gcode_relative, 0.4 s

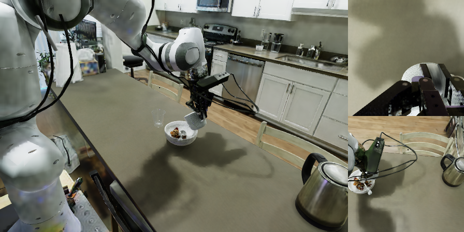R 608 -63 203, 12 -20 -97, -97 18 -16, 15. Camera -13 -503 617, 62 61 -49, 71 -70 3

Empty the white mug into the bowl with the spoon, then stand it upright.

G91 G1 X-0.1 Y-0.9 Z0.9 A0.0 B0.0 C0.0 S0.0
